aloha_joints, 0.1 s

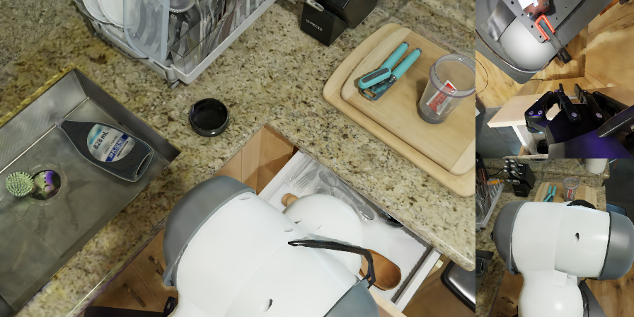R joints -27 10 -13 -172 -25 187 27, 260 -171 95, 7 -5 -100, 67 74 1, 34. Camera 1 -60 1199, 45 4 -89, 9 -100 0
[-0.475, 0.177, -0.223, -2.995, -0.443, 3.257, 0.466, 0.39]

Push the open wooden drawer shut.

[-0.423, 0.360, -0.264, -2.918, -0.467, 3.365, 0.398, 0.39]
